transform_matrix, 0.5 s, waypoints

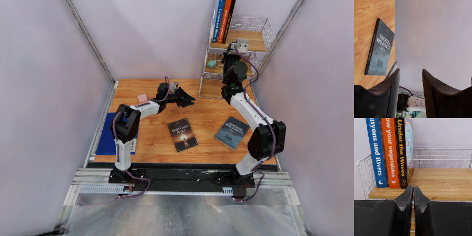R 530 -231 461, 89 -11 44, -12 -99 1, 0. L 414 -66 183, 29 -93 -20, 7 -19 98, 27. Camera -114 11 864, 51 2 -86, 2 -100 -1
right matrix: -0.434 -0.120 0.893 0.530 0.057 -0.993 -0.106 -0.231 0.899 0.005 0.438 0.461; gripper: 0.000
left matrix: 0.953 0.073 0.293 0.414 0.301 -0.191 -0.934 -0.066 -0.012 0.979 -0.204 0.183; gripper: 0.027

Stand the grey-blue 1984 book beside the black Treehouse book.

right matrix: -0.119 -0.098 0.988 0.492 0.003 -0.995 -0.098 -0.270 0.993 -0.009 0.118 0.378
left matrix: 0.953 0.072 0.295 0.413 0.303 -0.192 -0.933 -0.066 -0.011 0.979 -0.205 0.183
